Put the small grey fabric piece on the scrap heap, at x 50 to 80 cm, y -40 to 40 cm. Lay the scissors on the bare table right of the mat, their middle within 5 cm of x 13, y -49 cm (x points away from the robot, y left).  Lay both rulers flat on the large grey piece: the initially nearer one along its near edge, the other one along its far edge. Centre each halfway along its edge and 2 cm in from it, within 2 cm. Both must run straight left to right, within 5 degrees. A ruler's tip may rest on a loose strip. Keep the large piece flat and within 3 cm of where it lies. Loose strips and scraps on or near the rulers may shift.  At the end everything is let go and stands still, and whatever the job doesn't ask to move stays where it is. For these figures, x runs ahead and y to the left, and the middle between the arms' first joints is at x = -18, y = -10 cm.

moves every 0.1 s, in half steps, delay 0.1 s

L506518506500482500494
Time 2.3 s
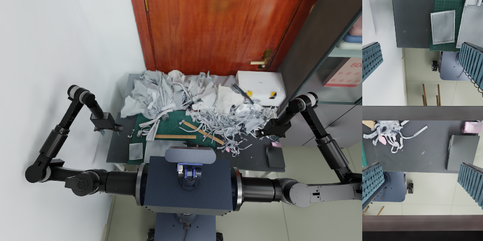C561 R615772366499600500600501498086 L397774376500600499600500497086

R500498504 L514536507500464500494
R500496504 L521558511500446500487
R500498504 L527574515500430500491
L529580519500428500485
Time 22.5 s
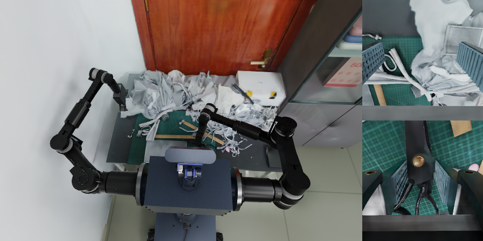C561 R526831384501600500540500591033 L405791440501598521505479598082

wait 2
R528496491500496500490
R555490481500492500490
R587486474500488500490
R613484471500486500490
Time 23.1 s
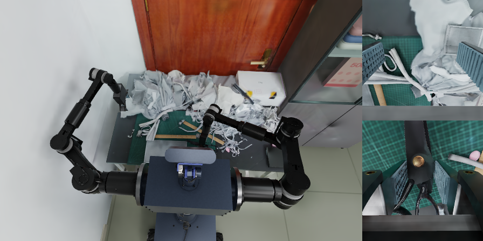C561 R534829381500600500536500593033 L405791440501598521505479598082

R621488466500484500490
R625492468500486500490
R621498466500486500490
R625504466500486498490
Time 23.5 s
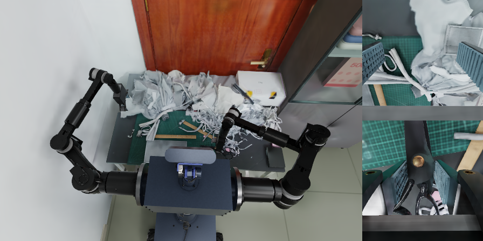C561 R562827372500600500522500598033 L405791440501598521505479598082

R622504464500486498490
R624504464500486500490
R624504464500486500490
R624506464500488500490
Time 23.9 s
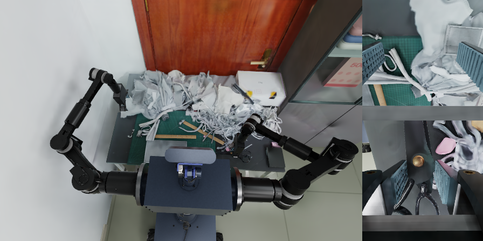C561 R585828365501600500509500600033 L405791440501598521505479598082

R615516467500490500490
R605526469500490498490
R559542481
R520554493
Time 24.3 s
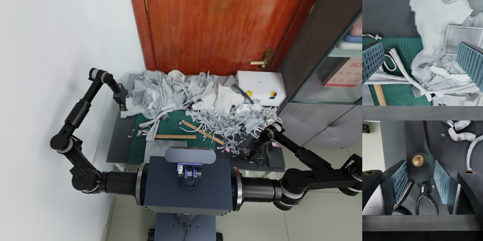C561 R606832359501600500500500600033 L405791440501598521505479598082

R502542498
R498526496
R498512498
hold
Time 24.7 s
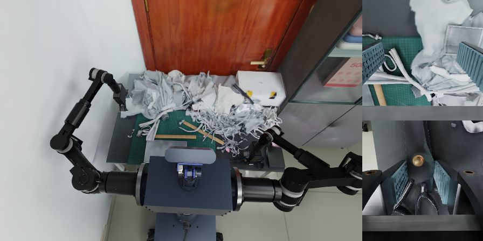C561 R606839358501600500500500600033 L405791440501598521505479598082

R502500500500500500516
R500500500500500500516
R500500500500500500515
R500500500500500500508
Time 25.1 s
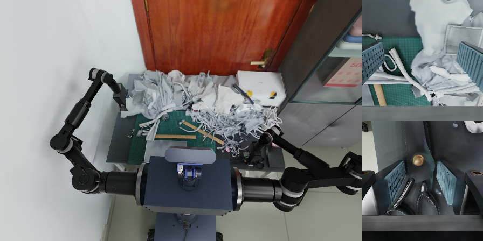C561 R606840358501600500500500600047 L405791440501598521505479598082

hold
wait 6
R500470500 L519512485496502500500
R500440500 L541526468494504500500
R463438520500500502500 L562542449492506502494
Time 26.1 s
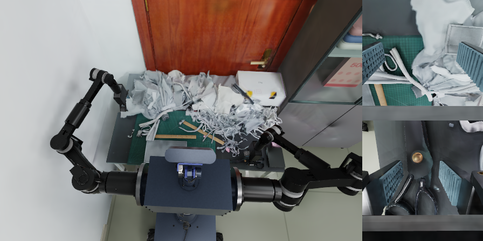C561 R607834358501600500500500600047 L408793438501598520506480598082

R426446535 L577554436490508502494
R400470545500500504500 L583556432490510500490
R384492551 L585556432490510500494
R382498551500498504500 L585556432490510502493
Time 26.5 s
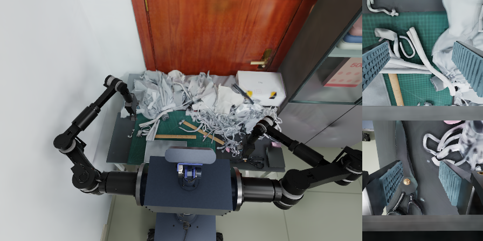C561 R588827367499600500502500600047 L426805423501599512512488599071

R382500549500498506500 L585556432490510502495
R380500550 L585556432488510503491
R380500550500498504500 L585556432488510501495
R376498546500498506500 L573560441490510500493
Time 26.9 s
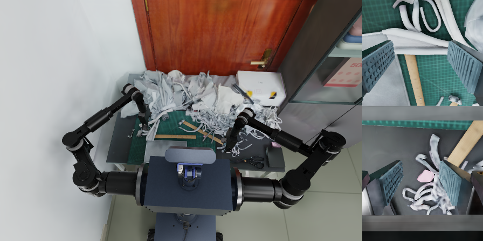C561 R566827377496600500502500600047 L442816411500600505518495598062

R382498548 L556562453492508502500
R380500550500498504496 L533556474
R378500548500498506500 L514552489
R378498548 L504528498
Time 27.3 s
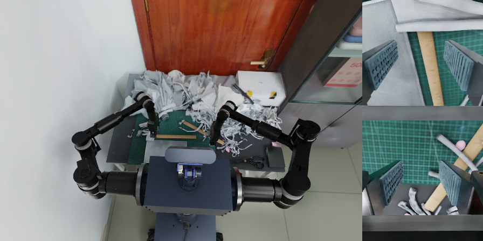C561 R542827387493600500502500600045 L452828403499600500523500597057

R380498548500500504500 L502506498
R380498546
R380500546500500504500
R407516532
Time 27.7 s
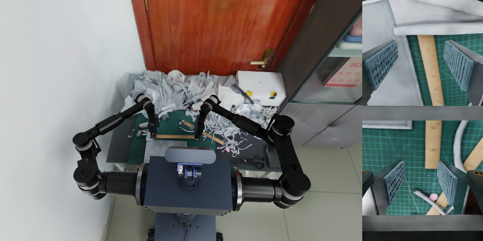C561 R514827400490599500502500600042 L452831402499600500523500597057

R439532519
R468534505
R494532500
R498516498
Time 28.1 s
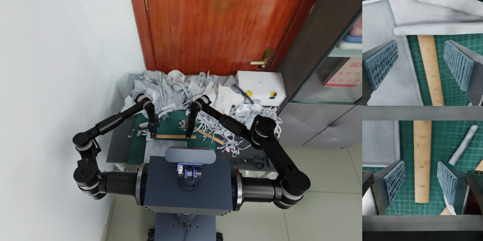C561 R506833402489599500502500600042 L452831402499600500523500597057

hold
hold
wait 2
R500516500 L504514502
R500532500500502502500 L506530502
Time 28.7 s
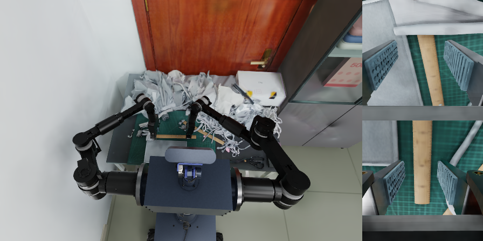C561 R506835402489599500502500600042 L452832403499600500523500597057

R500526498 L508532500
R500518498 L508528500
R500510500500500500491 L504522500
R500502500500500500491 L500518500
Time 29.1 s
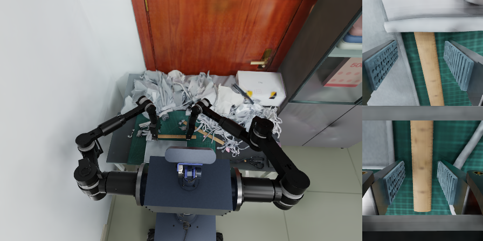C561 R506839402488599500503500600040 L453838403499600500522500597057

R500500500500500500461 L500510500
R500500498500500500469
R500498500500500500476
R500496500500500500476
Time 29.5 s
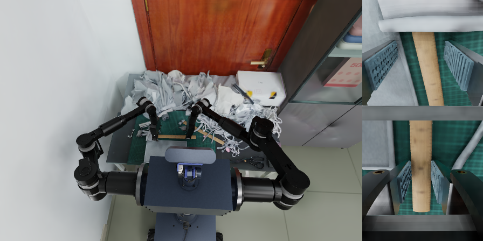C561 R506839402488599500503500600025 L453839403499600500522500597057

R500500500500500500476
R516494497
R530488493500500498490
R548490492500500496490
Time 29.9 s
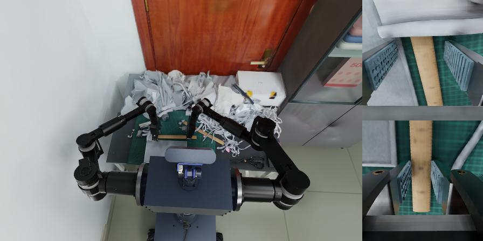C561 R507838402488599500503500600025 L453839403499600500522500597057

R556492489
R556486491
R552478492
R540470494 L500470500
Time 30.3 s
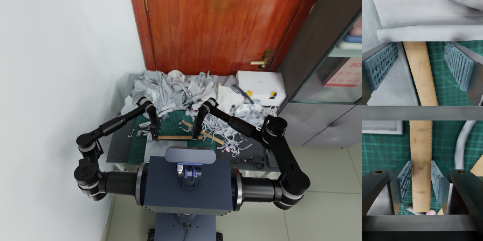C561 R518835399490599500502500600025 L453839403499600500522500597057

R530466499500502504490 L500442500
R514480501 L500440502
R506494502 L500444500
L500468500
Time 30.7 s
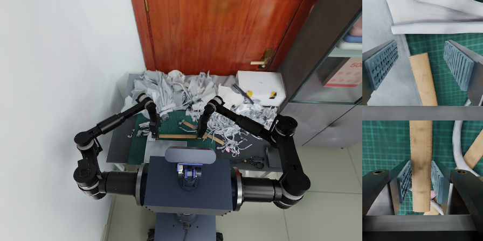C561 R524830399488599500503500600025 L454829403499600500523500597057

L498492502
hold
hold
R485500481 L490478502502498498500
R470500459 L480454509504498498500
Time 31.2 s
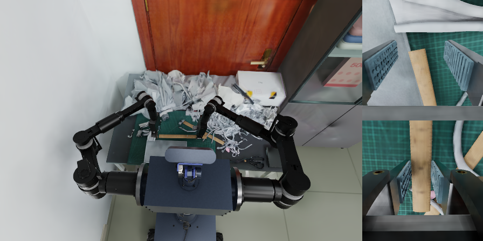C561 R523830398488599500504500600025 L453824403500600501523499597057

R453500436 L459434524506496500508
R440500419 L446418535508496500508
R436502413500500500490 L430432547508496500511
R436502411 L419450560508494500507
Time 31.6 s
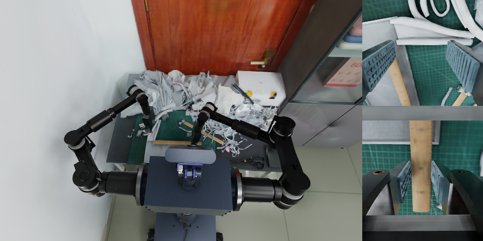C561 R512830384488599500504500600025 L445811409500600505521495598063

R434500409 L413460564508494500509
R434500409500500500490 L413464566508496500507
R440506419 L413466566508494500510
R445510426 L413466566508494500507
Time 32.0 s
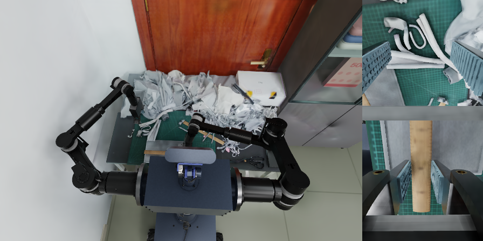C561 R497830363488599500505500600025 L424802424500599512517489598073

R470524457 L417466562508496498510
R491536486 L419468562508494498507
R500530500 L438476547506496500507
R500520498 L457482532504498500505
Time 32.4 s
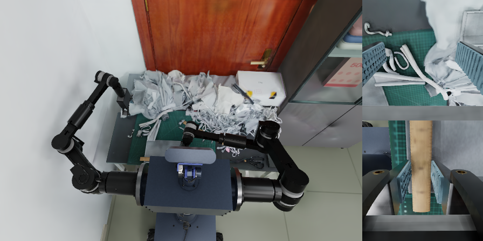C561 R493835357488599500505500600025 L409796435500599516515484598080

R500510500 L479492515
L496498502
R500500500500500500514
R500500500500500500512
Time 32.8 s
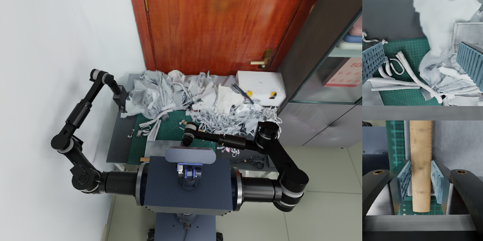C561 R493837357488599500505500600026 L405794438500598518514482597082

R500500500500500500511
R500500500500500500505
hold
hold
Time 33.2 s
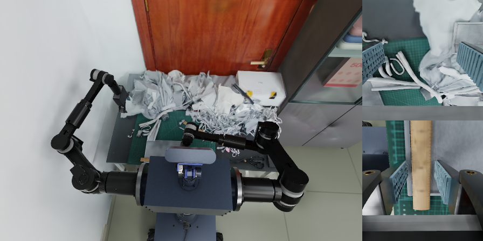C561 R493837357488599500505500600035 L405794438500598518514482597082

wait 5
R500472500
R502446502
R539448524500508498500
R574458541500516498500
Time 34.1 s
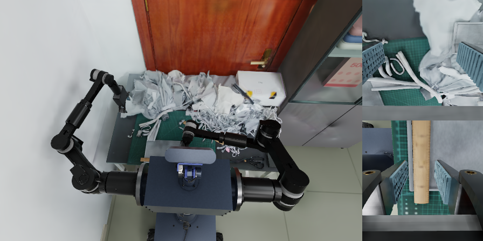C561 R494830358488599500505501600035 L405794438500598518514482597082

R593478554500520498500
R603496561500522496500
R605500557500522496500
R605500557500524496500
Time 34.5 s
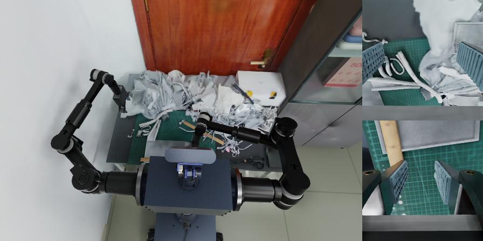C561 R514827369491600502520500598035 L405794438500598518514482597082

R607500559500524496505
R607500559498522498505
R607500559498522498506
R605500557500522496500
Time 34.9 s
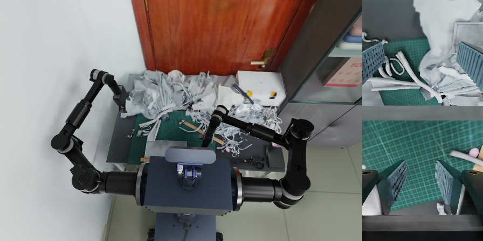C561 R537827381493600502536501593038 L405794438500598518514482597082

R605500557500522496500
R603500555500522498500
R572518539500516498500
R541536522500510498500
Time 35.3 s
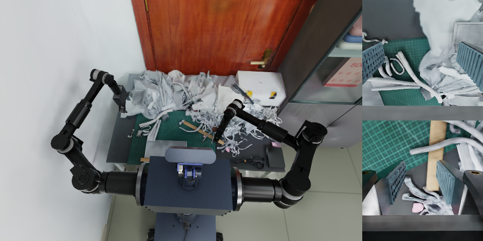C561 R558828393496600503550500587039 L405794438500598518514482597082

R516536509
R504530502
R500516498
R500504498
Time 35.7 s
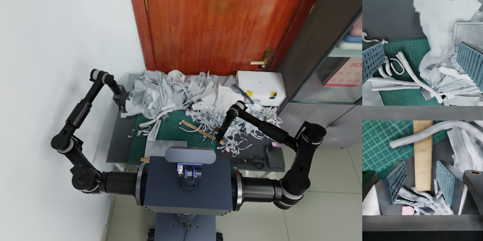C561 R561834395496600502553500585039 L405794438500598518514482597082

hold
hold
R500516502
R500530504
R500526502
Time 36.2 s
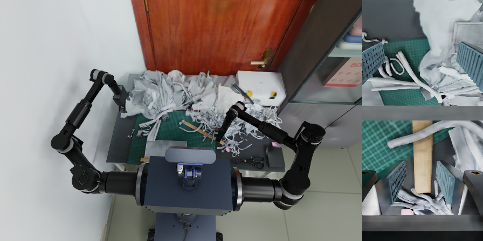C561 R561837395496600502553500585039 L405794438500598518514482597082

R500518500
R500510500500500500494
R500502500500500500494
R500500500500500500495
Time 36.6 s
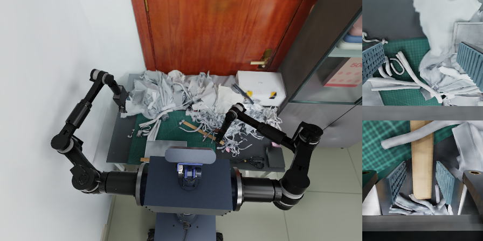C561 R561840395496600502553500585033 L405794438500598518514482597082

hold
hold
hold
R500500500500500500468
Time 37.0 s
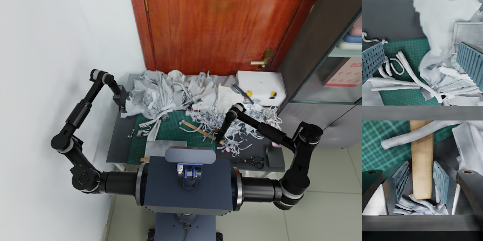C561 R561840395496600502553500585032 L405794438500598518514482597082

R500500500500500500468
R500500500500500500476
R500500500500500500476
R500500500500500500476
R496492494
R491484486
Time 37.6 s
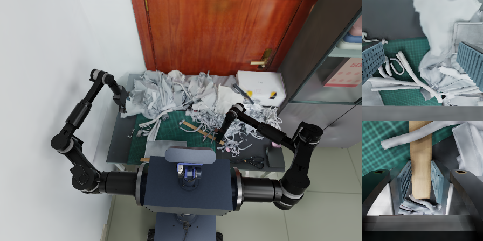C561 R561839395496600503553500585025 L405794438500598518514482597082

R489476478494500498490
R485470473488502497490
R489446472476506491490
R497422474463510488490
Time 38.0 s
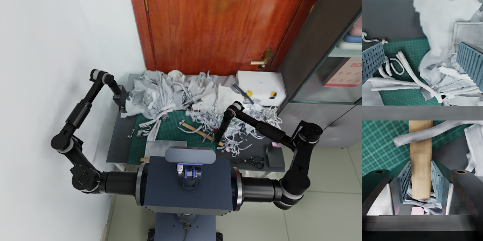C561 R559834390499600495554505584025 L405794438500598518514482597082

R505412474461512488490
R507412476463514488490
R511414473469512483490
R517416471475508477490
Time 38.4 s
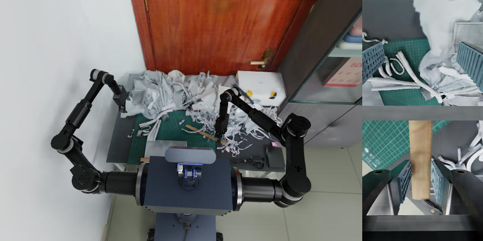C561 R561816384508594467563521575025 L405794438500598518514482597082

R521418469487502469490
R525420471496498464490
R533420468496494462490
R537424468494492462490
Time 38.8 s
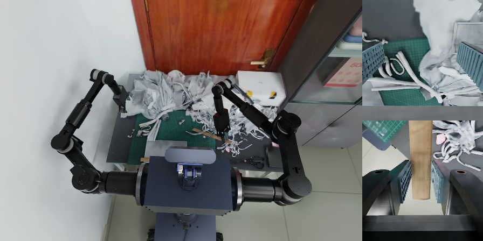C561 R566798377529586459568512572025 L405794438500598518514482597082

R529440475495494470490
R521454483497496478490
R512476491500498490490
R502496498
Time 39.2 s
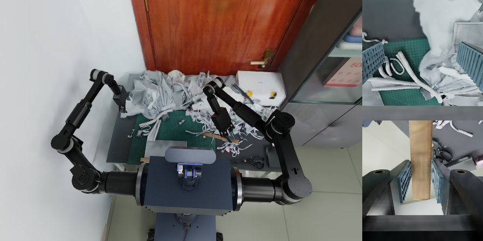C561 R572786373547577457567500575025 L405794438500598518514482597082

hold
hold
hold
R505500484496500496490
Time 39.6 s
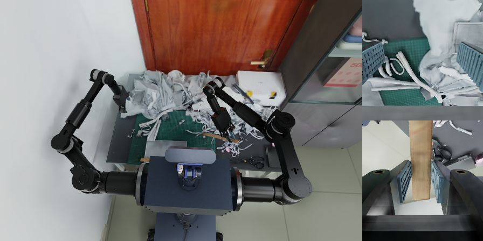C561 R572786373547577458567500575025 L405794438500598518514482597082

R513500469492500492490
R515496467494500492490
R513492469496500494490
R507494484
